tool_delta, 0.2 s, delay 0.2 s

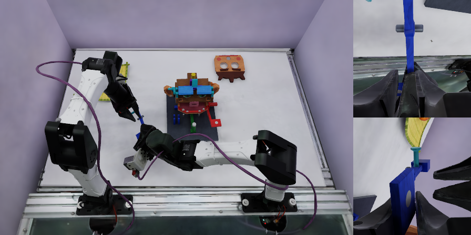R -110 800 397, -69 46 55, -42 -88 21, 15. L -141 774 440, 34 94 1, 85 -31 43, 19. Camera 954, 1 87 49, 100 -1 0

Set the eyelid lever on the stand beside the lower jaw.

R500500500500500500485 L499501499499500500499
